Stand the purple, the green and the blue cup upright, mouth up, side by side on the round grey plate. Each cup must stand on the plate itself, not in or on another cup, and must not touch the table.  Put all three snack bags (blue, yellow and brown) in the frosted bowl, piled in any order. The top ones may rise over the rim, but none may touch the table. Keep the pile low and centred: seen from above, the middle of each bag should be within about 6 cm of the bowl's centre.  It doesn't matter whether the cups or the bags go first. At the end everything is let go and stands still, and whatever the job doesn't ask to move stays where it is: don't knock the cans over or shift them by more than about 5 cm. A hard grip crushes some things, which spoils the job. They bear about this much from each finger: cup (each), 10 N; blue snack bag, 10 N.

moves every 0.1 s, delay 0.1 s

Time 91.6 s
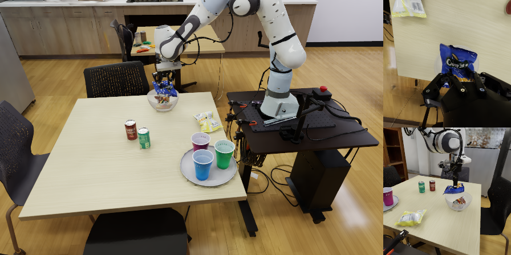C537 R464682587498600502406499467045e559553548

R491522510497505498500
R492522502497503498500
R493520498497502499500
R493518498497502499500
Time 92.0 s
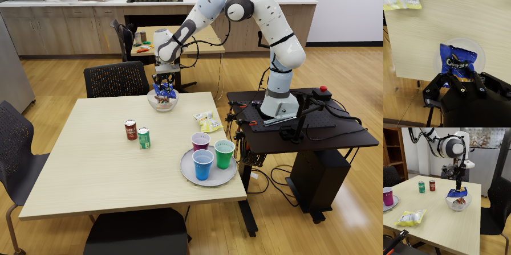C537 R463688590500600502405501470045e555558549

R493515499497502500500
R492513499497502501500
R492512500497502501500
R492511499498501501500
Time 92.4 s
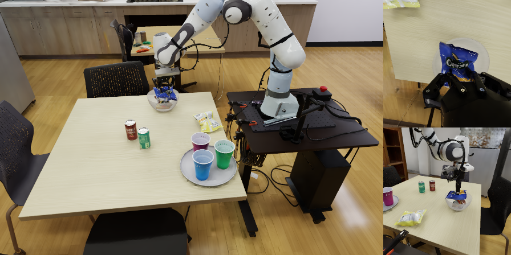C537 R463692590501600502405502470045e553560549

R492512499
R492511499
R492508499497501501500
R493505499497501501500
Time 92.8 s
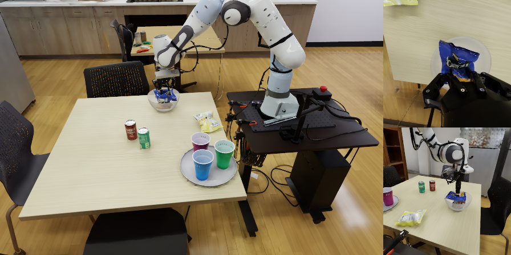C537 R463694590501600502405502470045e552561549

R493504499497501501500
R494503499497501501500
R494503499497501501500
R495503499
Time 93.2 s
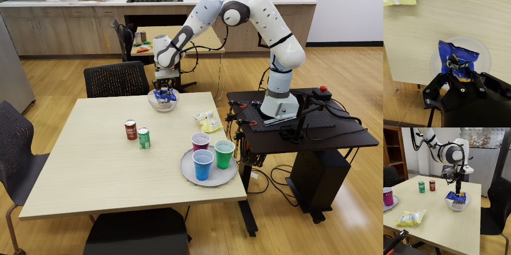C537 R462695590501600502404501471045e552562550

R496502500
R498501500
hold
hold
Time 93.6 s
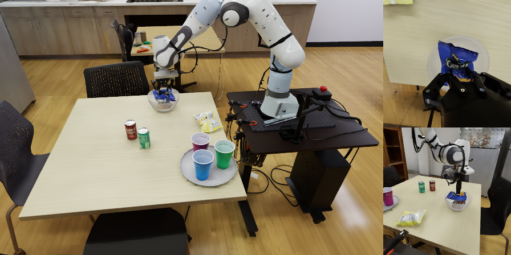C537 R461695590500600500404500471045e551563550

R502499499
R503499499
R502499499
R502499500
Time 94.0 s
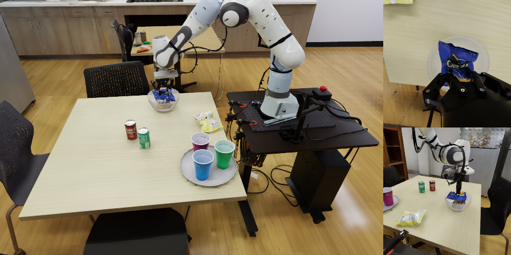C537 R461695590500600500404500471045e551563550

hold
hold
hold
R501499500500500500534
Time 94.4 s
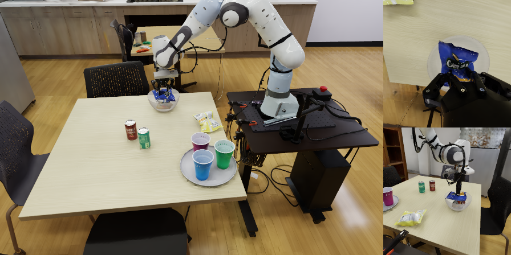C537 R461695590500600500404500471045e551563550

R501499500500500500534
R501499500500500500531
R501499500500500501522
R500499500501500501512
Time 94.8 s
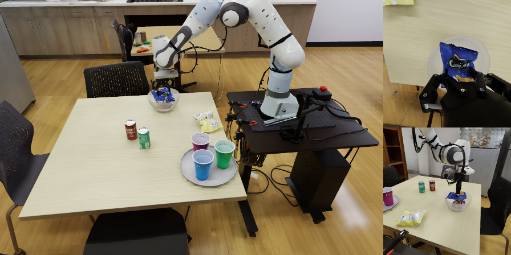C537 R461695590501600500404500471076e551563550

hold
hold
hold
hold
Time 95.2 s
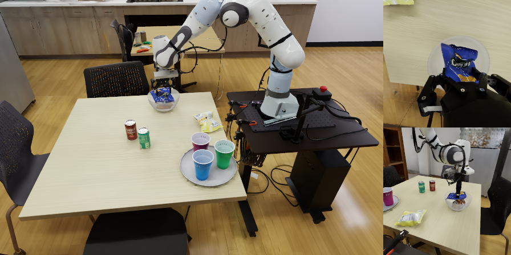C537 R461695590501600500404500471079e551563550

hold
hold
hold
R502499499
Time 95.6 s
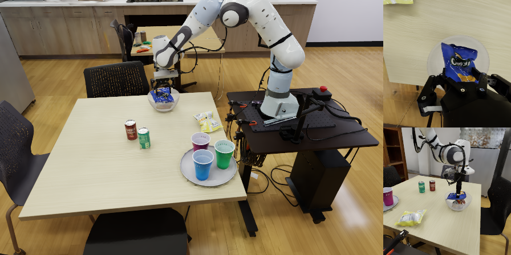C537 R461695590500600500404500471079e551563550

R502486499
R502472500
R507461497
R513456493
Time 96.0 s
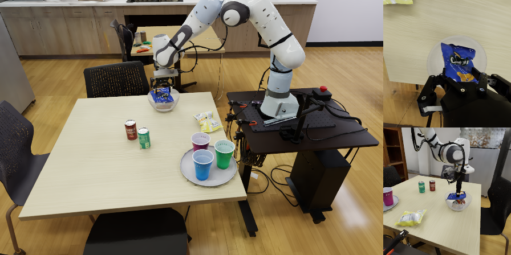C537 R460692590498600501404498471079e552561550

R527463484499500497500
R538473477499500496500
R546483473500500496509
R549489471500500496509
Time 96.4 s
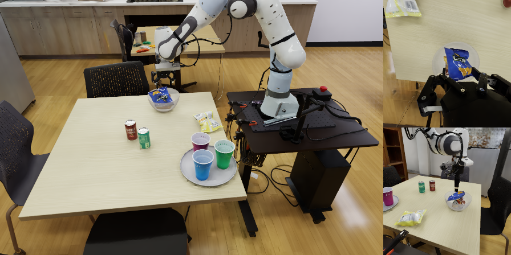C537 R464682586497600499405497470080e559553548

R548492471501500498507
R546494472
R546495473
R545495474502500499500
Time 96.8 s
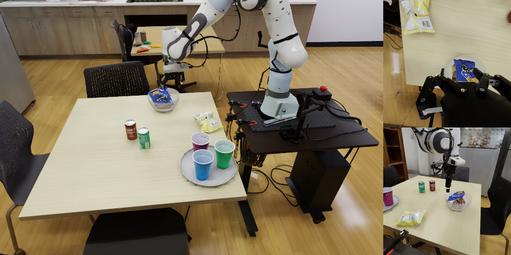C537 R479681575500600499405499470087e568545545

R544495474
R542495474501499500500
R542495474
R541496475
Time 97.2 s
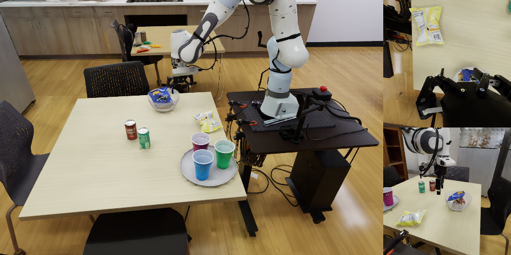C537 R491682566501600499405500468087e576540544

R541496475
R540497475
R539498474501500501500
R538499474
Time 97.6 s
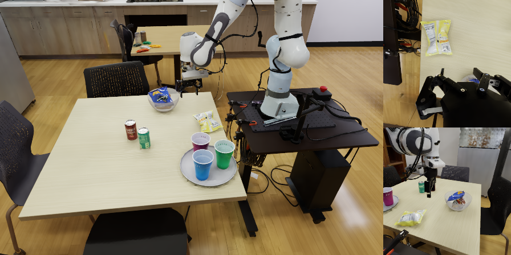C537 R504683558501600499405501468087e584536544

R537500475
R536500475501500501500
R535502475
R532503476
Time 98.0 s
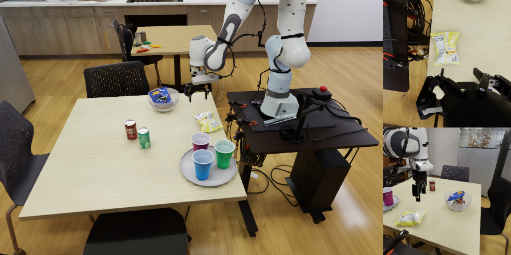C537 R516686550502600499406501467087e590533544

R522501482
R516503485501500502500
R512504488
R510506489
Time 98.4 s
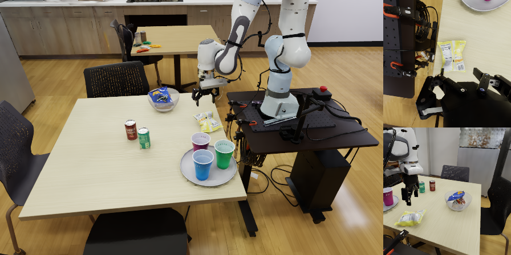C537 R524688544501600499406501466087e593532544

R508506490
R502503493
R497504496
R493505499
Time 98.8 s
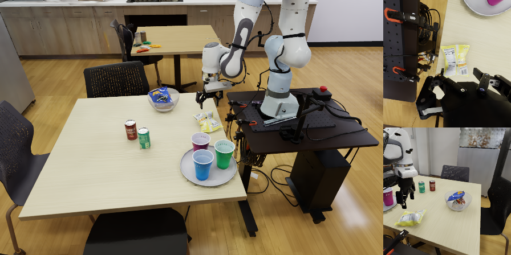C537 R529690542501600500406501466087e593532544

R492508500
R492510500
R492512501
R491513502
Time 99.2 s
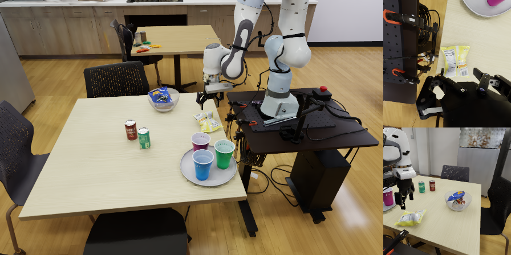C537 R529692541500600499406500467087e592532543

R491511503
R490508504
R489505504
R488503504
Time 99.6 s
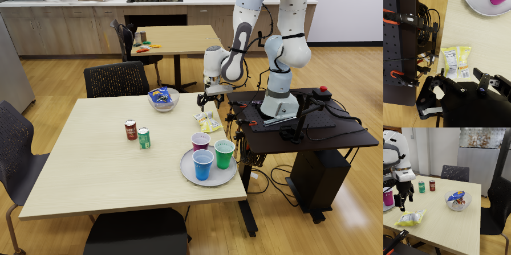C537 R530694541500600500406500467087e590533541

R488502504
R489502503
R491503502
R495502501
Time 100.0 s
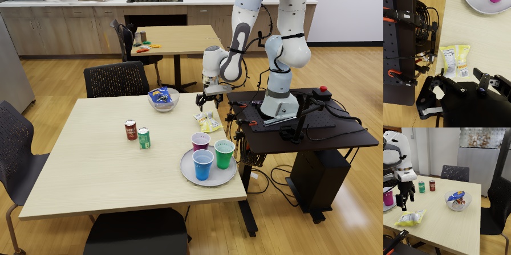C537 R527694542500600500406500467087e588534541

R498502500
hold
hold
R502499500
